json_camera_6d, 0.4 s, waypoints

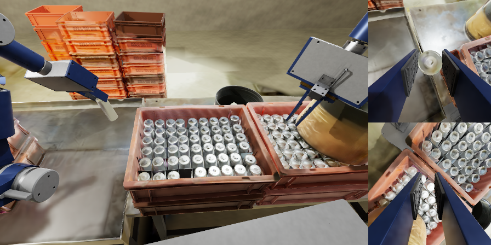R 285 -12 449, -26 75 61, -71 -57 41, 16. L -281 -85 583, 31 27 91, 94 7 -34, 31. Base. Head -11 46. Camera 721, 1 -70 -71
{"right": {"position": [0.285, -0.012, 0.449], "rotation": [-0.657, 0.324, -0.681, -0.708, -0.575, 0.410], "gripper": 0.016}, "left": {"position": [-0.281, -0.085, 0.583], "rotation": [0.155, -0.961, 0.227, 0.937, 0.071, -0.342], "gripper": 0.031}, "base": [0.000, 0.000, 0.000], "head": [-0.201, 0.797]}

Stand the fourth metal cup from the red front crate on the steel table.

{"right": {"position": [0.285, -0.012, 0.449], "rotation": [-0.656, 0.326, -0.681, -0.710, -0.574, 0.409], "gripper": 0.015}, "left": {"position": [-0.350, -0.026, 0.718], "rotation": [0.076, -0.968, 0.239, 0.976, 0.023, -0.217], "gripper": 0.025}, "base": [0.000, 0.000, -0.001], "head": [-0.200, 0.797]}
